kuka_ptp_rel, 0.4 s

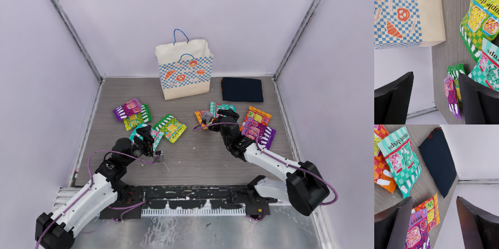R joints 36 67 33 10 27 -53, 337 -189 181, 93 11 -35, 37 -38 85, 60. L joints -31 33 17 -3 8 81, 248 170 177, 73 -60 -32, -37 5 -93, 61. Camera -165 -12 972, 50 1 -87, 0 -100 -2

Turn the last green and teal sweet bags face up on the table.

R: PTP_REL {A1 0.00, A2 0.00, A3 0.00, A4 0.06, A5 0.00, A6 0.00}
R: GRIP(59.9)
L: PTP_REL {A1 -0.04, A2 -0.56, A3 4.06, A4 -3.70, A5 -0.25, A6 -4.21}
L: GRIP(60.5)
